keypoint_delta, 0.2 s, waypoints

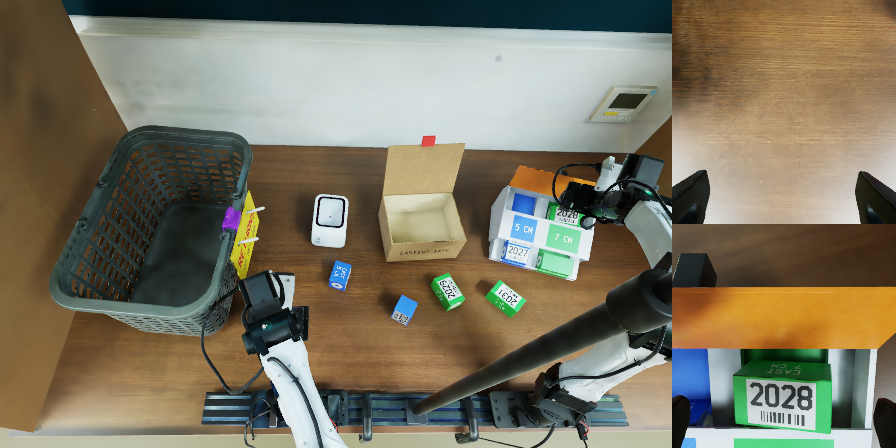R 626 760 558, 17 78 60, 96 1 -27, 94. L -84 836 285, -1 91 42, 100 0 2, 75. Camera 940, 3 84 54, 100 -4 0

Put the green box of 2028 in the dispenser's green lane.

R501514504497508490497507491 L500500500505500500496500500
